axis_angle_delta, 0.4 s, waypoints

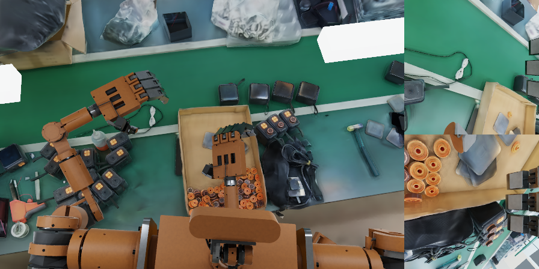R 417 -54 81, 9 -45 -89, -65 65 -39, 76, tips -130 -43 140, -177 -129 131, -156 -160 129, -131 -186 116. L 492 317 221, -2 10 -99, 99 -14 -4, 114, tips -131 41 141, -208 171 111, -181 199 109, -155 226 96. Camera -46 55 1355, 39 2 -92, 6 -100 1

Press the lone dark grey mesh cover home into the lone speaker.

right position: 0.2 0.0 -1.5; gripper: 7.5; thumb: 0.0 0.0 0.0; index: -0.1 -0.1 0.0
left position: 0.0 0.0 0.0; gripper: 11.4; thumb: -0.1 0.0 0.0; index: 0.0 0.0 0.0; middle: 0.0 0.0 0.0; ring: 0.0 0.0 0.0
